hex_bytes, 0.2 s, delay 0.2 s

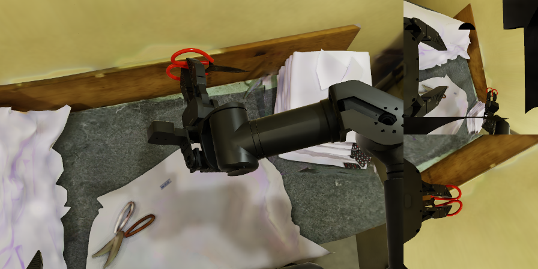R -30 760 425, -19 21 96, 42 -87 27, 27. L -381 764 20, 19 57 80, 97 0 -23, 108. Camera 1015, 0 95 31, 100 0 0

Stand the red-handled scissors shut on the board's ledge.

80D81C87F7AF824801FFF800800800800800800000
